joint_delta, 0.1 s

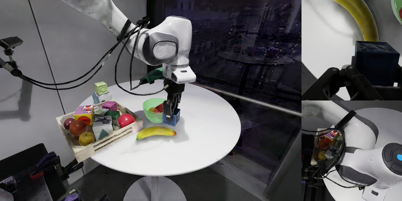R joints -16 22 0 -109 1 130 56, 602 -178 114, 0 1 -100, 95 32 0, 49. Camera 194 -491 457, 60 64 -47, 73 -69 -1

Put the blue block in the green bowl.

R534478503497491482569482
